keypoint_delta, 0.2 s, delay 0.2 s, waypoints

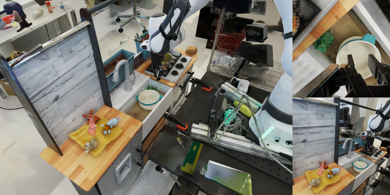R 62 732 893, 3 100 -5, 29 -6 -95, 30. Camera 926, 0 71 71, 100 0 0

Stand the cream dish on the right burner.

R487511446506499508504499498
